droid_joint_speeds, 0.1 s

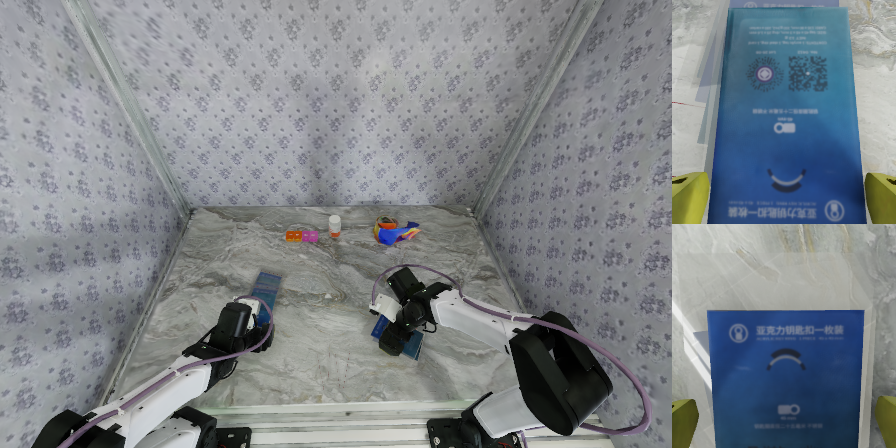R joints 27 88 47 -37 -7 -29, 242 -159 24, 12 19 -97, 84 -55 0, 90. L joints -22 64 18 -5 -8 -10, 260 233 30, 63 -8 -77, -13 -99 0, 75. Camera -76 25 811, 68 -3 -73, -3 -100 1

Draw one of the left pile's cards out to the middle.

[0.00, 0.00, 0.00, 0.00, 0.00, 0.00, 0.02, 0.03, -0.27, 0.24, -0.34, 0.12, 0.19, 0.31]
